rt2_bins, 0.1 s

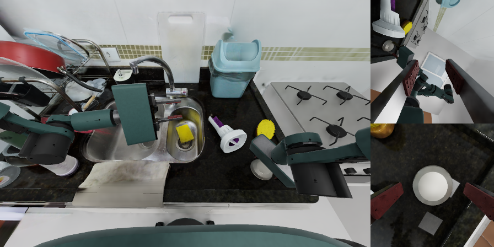R 373 -307 47, 17 -31 -94, -88 -48 0, 86. L 460 17 263, 21 -98 -5, 50 6 86, 37. Base. Head 0 52. Camera 212 -1 512, 62 -1 -78, -2 -100 0

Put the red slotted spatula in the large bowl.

0 128 128 133 128 128 128 0 128 128 128 128 128 128 146 128 128 128 128 128
